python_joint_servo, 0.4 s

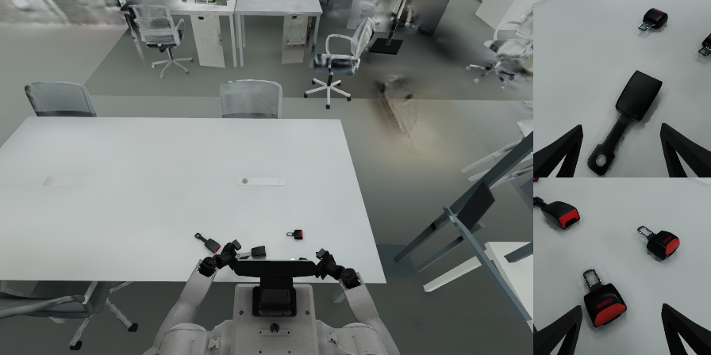R joints 29 -33 -2 121 -9 -26 35, 411 -216 90, 60 59 -55, 72 -70 3, 72. L joints -17 31 -10 -117 6 31 35, 448 128 89, 53 -65 -54, -78 -63 -1, 71. Camera -43 25 1311, 62 -1 -79, 0 -100 1
right.servo_j([0.499, -0.570, -0.029, 2.106, -0.154, -0.450, 0.611])
right.gripper.move(0.072)
left.servo_j([-0.297, 0.536, -0.176, -2.049, 0.113, 0.535, 0.604])
left.gripper.move(0.071)

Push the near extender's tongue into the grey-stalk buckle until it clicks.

right.servo_j([0.390, -0.740, 0.052, 2.022, -0.152, -0.374, 0.820])
left.servo_j([-0.095, 0.645, -0.318, -1.946, 0.088, 0.484, 0.818])
left.gripper.move(0.072)
